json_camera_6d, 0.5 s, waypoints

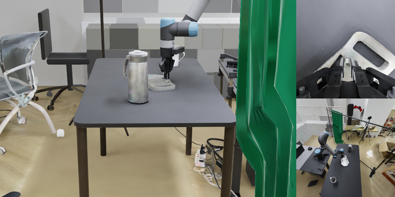R 99 -121 2260, 0 95 30, -53 26 -81, 12. Camera 614, 1 -95 -30
{"arm": {"position": [0.099, -0.121, 2.260], "rotation": [0.849, 0.159, -0.504, -0.529, 0.259, -0.808], "gripper": 0.012}}

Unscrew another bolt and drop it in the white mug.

{"arm": {"position": [0.113, -0.277, 2.347], "rotation": [0.518, 0.262, -0.814, -0.855, 0.153, -0.495], "gripper": 0.000}}
